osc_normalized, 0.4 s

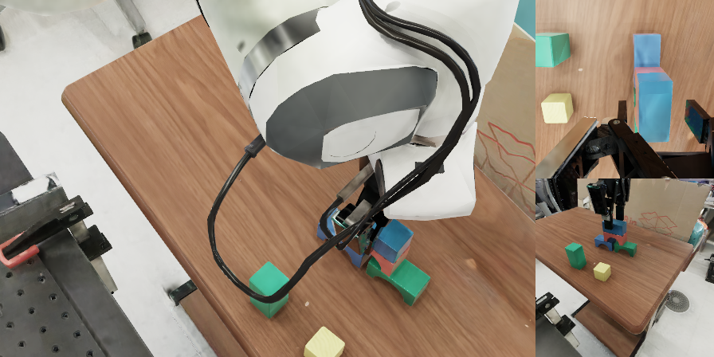R 583 -79 88, 0 0 -100, 97 24 0, 57. Camera 303 -286 731, 29 42 -86, 82 -57 0

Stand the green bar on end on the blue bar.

[-0.256, 0.051, 0.179, 0.002, 0.000, -0.027, -0.27]
